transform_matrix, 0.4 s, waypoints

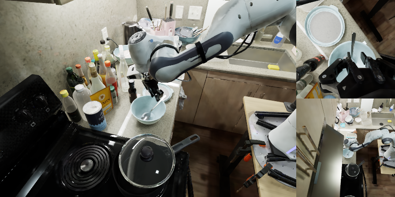R 649 13 130, -16 -21 -96, -81 59 1, 36. Camera 511 591 686, 21 -69 -69, -96 -29 0
matrix: -0.566 -0.809 -0.160 0.649 -0.781 0.588 -0.211 0.013 0.265 0.005 -0.964 0.130; gripper: 0.036

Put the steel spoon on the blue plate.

matrix: -0.586 -0.793 -0.166 0.648 -0.765 0.609 -0.209 0.010 0.267 0.004 -0.964 0.062; gripper: 0.035
